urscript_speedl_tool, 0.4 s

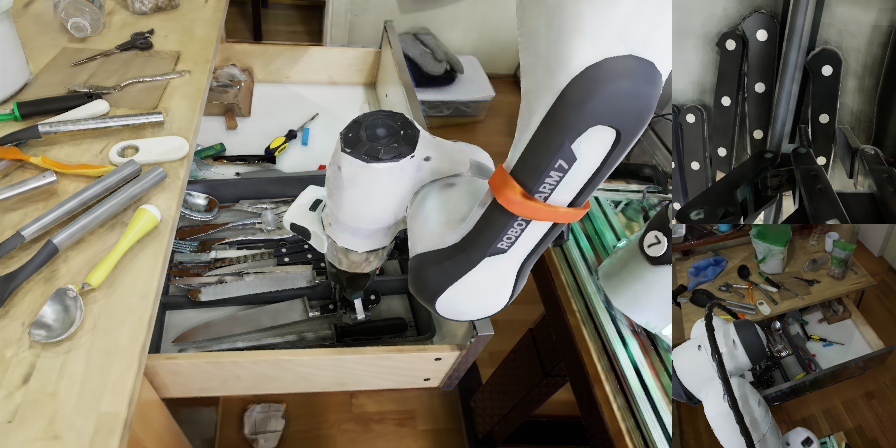R 46 578 347, -3 99 10, 27 10 -96, 26. Camera 630, 5 75 66, 100 -6 0

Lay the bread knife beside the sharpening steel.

speedl(in_tool([-0.001, -0.014, -0.102, -0.04, -0.03, 0.02]), a=5)
rq_move(179)
